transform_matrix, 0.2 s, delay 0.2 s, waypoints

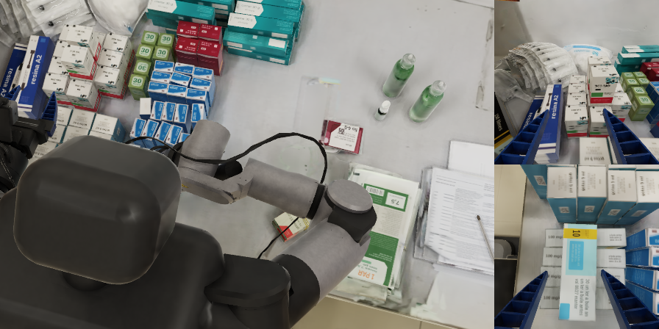R 232 70 90, -4 49 -87, 100 5 -1, 73. L 338 340 174, 96 6 -27, 6 -100 0, 72. Camera -39 -217 1338, 28 7 -96, 25 -97 0
right matrix: -0.039 0.999 -0.035 0.232 0.869 0.051 0.493 0.070 0.494 -0.012 -0.869 0.090; gripper: 0.073
left matrix: 0.272 0.062 0.960 0.338 0.018 -0.998 0.059 0.340 0.962 0.001 -0.273 0.174; gripper: 0.072

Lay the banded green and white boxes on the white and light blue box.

right matrix: -0.378 0.921 -0.096 0.237 0.877 0.389 0.281 -0.062 0.296 0.022 -0.955 0.101; gripper: 0.074
left matrix: 0.273 0.055 0.961 0.338 0.013 -0.998 0.053 0.339 0.962 -0.002 -0.273 0.174
